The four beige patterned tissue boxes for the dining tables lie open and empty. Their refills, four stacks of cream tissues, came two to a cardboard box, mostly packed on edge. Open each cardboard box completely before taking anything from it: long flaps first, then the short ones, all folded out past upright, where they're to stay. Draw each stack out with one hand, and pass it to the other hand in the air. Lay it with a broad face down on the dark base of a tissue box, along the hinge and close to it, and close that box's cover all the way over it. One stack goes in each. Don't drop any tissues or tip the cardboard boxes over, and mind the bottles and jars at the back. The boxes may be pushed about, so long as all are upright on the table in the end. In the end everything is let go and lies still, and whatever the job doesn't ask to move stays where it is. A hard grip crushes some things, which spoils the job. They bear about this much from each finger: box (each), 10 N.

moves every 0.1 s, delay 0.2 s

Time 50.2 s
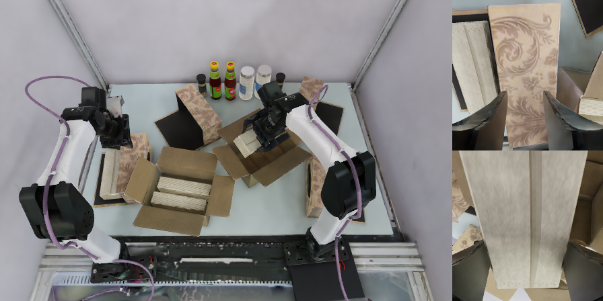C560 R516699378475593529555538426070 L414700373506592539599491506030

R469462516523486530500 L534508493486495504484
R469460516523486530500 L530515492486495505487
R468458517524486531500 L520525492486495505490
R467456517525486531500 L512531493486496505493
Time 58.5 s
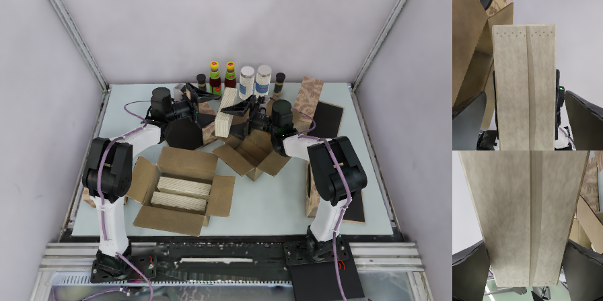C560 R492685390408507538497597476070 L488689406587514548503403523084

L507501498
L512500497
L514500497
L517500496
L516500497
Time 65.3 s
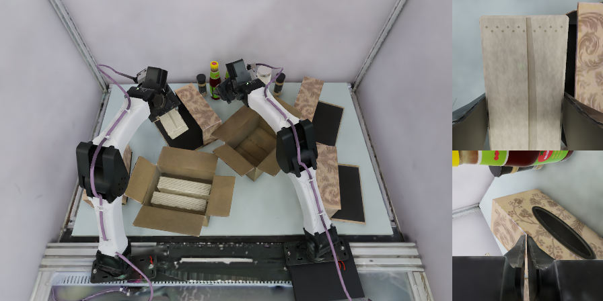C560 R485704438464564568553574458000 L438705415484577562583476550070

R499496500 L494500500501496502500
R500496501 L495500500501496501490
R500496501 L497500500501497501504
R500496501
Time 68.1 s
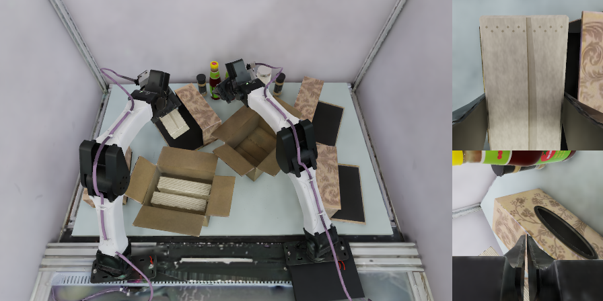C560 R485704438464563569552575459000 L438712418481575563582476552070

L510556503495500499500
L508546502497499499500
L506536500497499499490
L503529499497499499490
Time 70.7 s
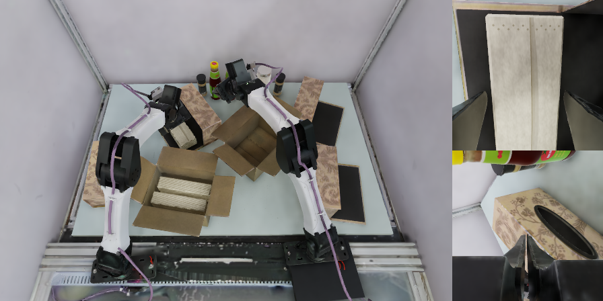C560 R485704438464563569552575459000 L442730418482581556582480554082

L488420491
L485426487
L485448486
L485467485497501501500
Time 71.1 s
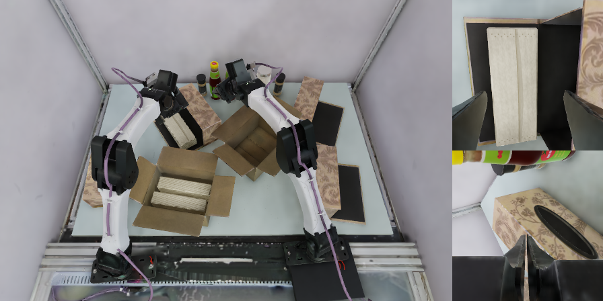C560 R485704438464563569552575459000 L442710420483578560581477553082

L486482486497501502500
L487486489498501502500
L489485492
L489484493
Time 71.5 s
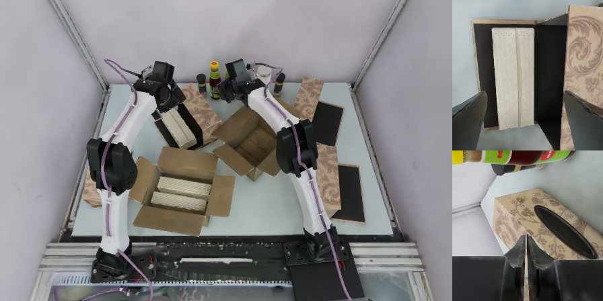C560 R485704438464563569552575459000 L441705418483579559581478554082

L490485494
L492488496
L497495498
hold
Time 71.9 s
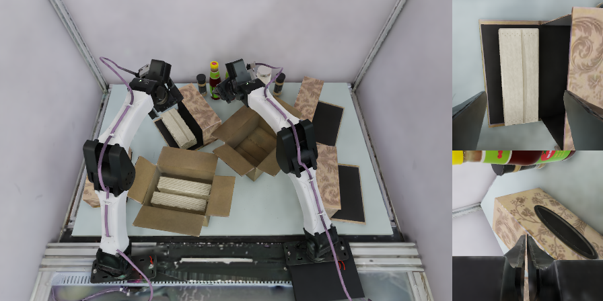C560 R485704438464563569552575459000 L438701417482579559582478553082

L502505500
L502505500
L502505501
L502505501
L502505501
L502504501
L502504501
L502504501
L502504501
L503498492499508500492
L505493484499516501492
L506490474499524502484
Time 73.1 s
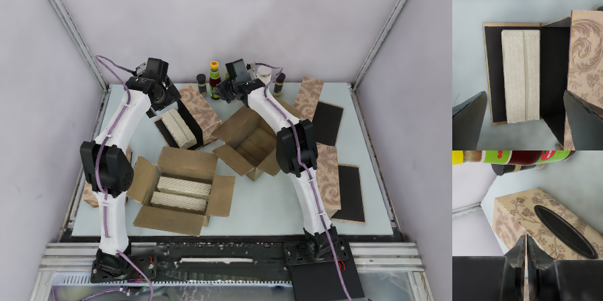C560 R485704438464563569552575459000 L438700416483579559582479552081

L506477471502528502484
L507467473507530500484
L507467475508530500491
R497513499500499500500 L506475474507530500495
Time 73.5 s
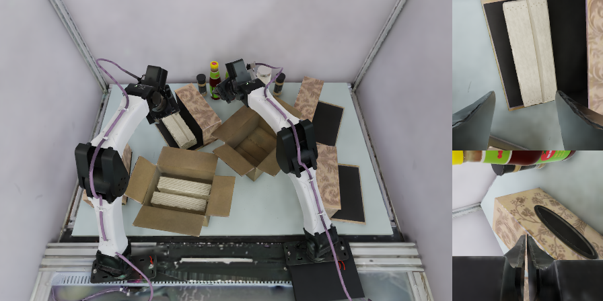C560 R485704438464563569552575459000 L440702405495583555593484533059

R494526497 L505482474506530501500
R493538497 L504486473505531501500
R491541498 L505486472505531501500
R484522497503499502500 L505485472505531501500
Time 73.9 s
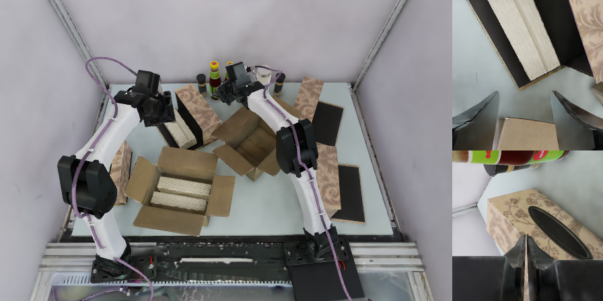C560 R485711437464565567553573457000 L442699395510583555599485506055

R478507495504499502500 L506485471505531500500
R471494491504499502500 L506487470505531500500
R467487486503500501500 L506490467504531500500
R466484483 L505492464502531501500
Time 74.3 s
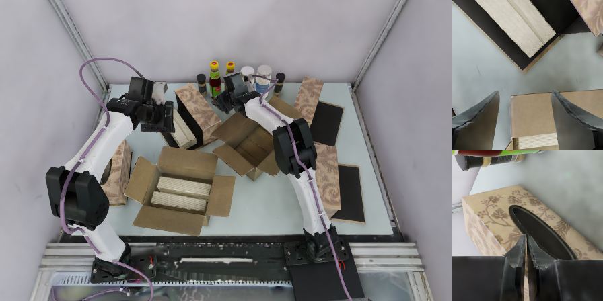C560 R481716434462564567553574459000 L444697386524582552596486478055

R465481480 L505494462501532501500
R461479477 L505495461501532501500
R460478475 L505497459500532501500
R461481475 L505498457500532501500
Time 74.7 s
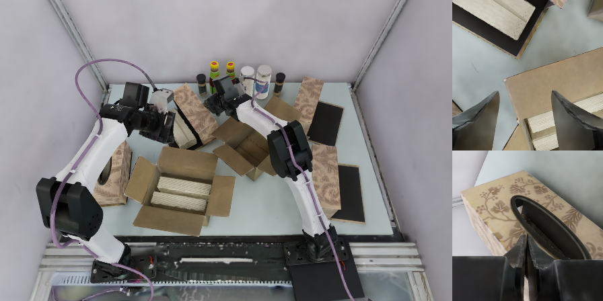C560 R472713429463562569552575460000 L445696377536582544586488451055

R464485475 L506497457500532501500
R467490477 L506498456499532501500
R469496480499503498500 L508499455499532500500
R470501482499504498500 L509500454498532500500
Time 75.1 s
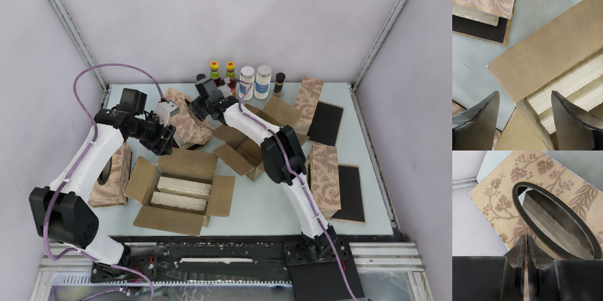C560 R458707420459561568553576462000 L446695367545583532570490429055

R470508483499504497500 L509501453498533500500
R475511486498504496500 L510501452498533500500
R481514489497504495500 L510501452498533500500
R500510490496504493540 L510502451497533500500
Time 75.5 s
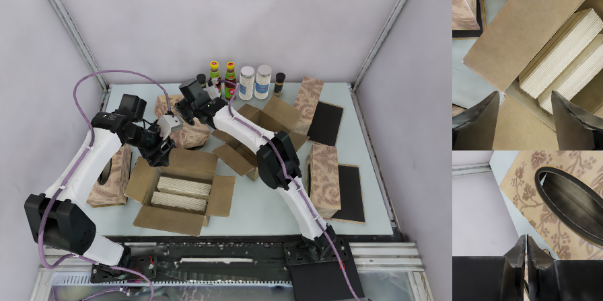C560 R447698414457558569550579465000 L447696357549585519547492412055

R516503490497505492540 L509502451497532500500
R530501486497504492540 L508503451496532500500
R537492480499504493540 L507504450496532500500
R540482478501503495540 L507505451496532500500
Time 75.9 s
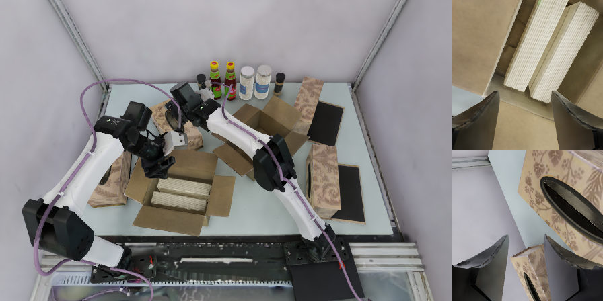C560 R447700409460562568553576462042 L449697346550587503520493402055

R538475480504503497529 L507507451496532500500
R537478483505502498508 L505504462496523499500
R537486485504502497500 L502501473496514498500
R538492486504502496500 L501499483496506497500
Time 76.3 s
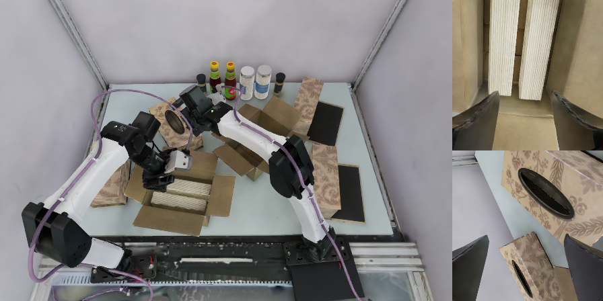C560 R458693399462564567555574461084 L451699336546588489491493401055

R539493487504502495500 L501498486496503497500
R540494487504502495500 L501499487495502497500
R539492487504501495500 L501498487495501497500
R540492487504502495500 L501498488496501498500
